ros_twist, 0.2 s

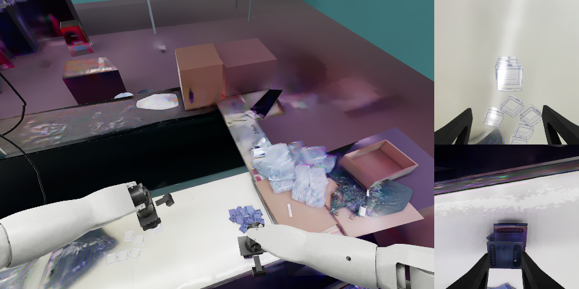R 381 -75 39, 1 0 -100, -14 99 -1, 31. L 472 320 130, 1 0 -100, -88 -48 -1, 67. Base. Camera 161 59 980, 63 0 -77, 0 -100 0

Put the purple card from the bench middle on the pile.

right_twist: {linear: {x: -0.005, y: 0.002, z: -0.030}, angular: {x: 0.00, y: 0.00, z: 0.00}}
right_gripper: {position: 0.026}
left_twist: {linear: {x: 0.000, y: 0.000, z: 0.000}, angular: {x: 0.00, y: 0.00, z: 0.00}}
left_gripper: {position: 0.069}
cmd_vel: {linear: {x: 0.000, y: 0.000}, angular: {z: 0.00}}
